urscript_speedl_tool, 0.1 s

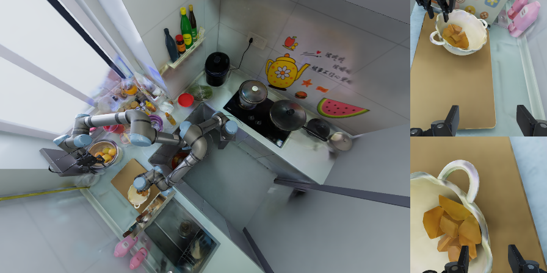R -541 1093 -152, -27 95 -18, 78 32 54, 50. L -849 908 -7, 24 75 -62, -59 -39 -71, 71. Camera 1201, -3 96 27, 100 3 0

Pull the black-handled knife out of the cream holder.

speedl(in_tool([0.003, 0.000, -0.068, 0.00, 0.00, 0.00]), a=5) # right
rq_move(109) # right
speedl(in_tool([0.000, 0.000, 0.000, 0.00, 0.00, 0.00]), a=5) # left
rq_move(46) # left
